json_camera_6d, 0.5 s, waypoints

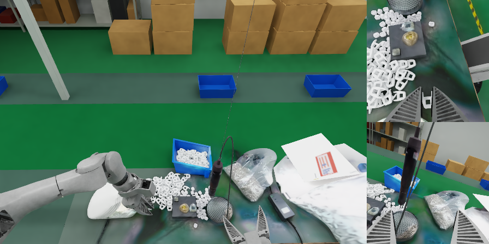R 209 328 811, -4 -39 92, 95 -30 -9, 119. L -138 361 939, 32 70 65, -16 71 -69, 19. Camera 984, 1 -70 -72
{"right": {"position": [0.209, 0.328, 0.811], "rotation": [-0.314, -0.868, -0.384, 0.949, -0.302, -0.093], "gripper": 0.119}, "left": {"position": [-0.138, 0.361, 0.939], "rotation": [0.935, -0.113, -0.335, -0.160, 0.710, -0.686], "gripper": 0.019}}

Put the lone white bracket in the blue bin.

{"right": {"position": [0.209, 0.328, 0.811], "rotation": [-0.314, -0.868, -0.384, 0.949, -0.302, -0.093], "gripper": 0.119}, "left": {"position": [-0.136, 0.361, 0.937], "rotation": [0.935, -0.119, -0.335, -0.158, 0.706, -0.691], "gripper": 0.014}}
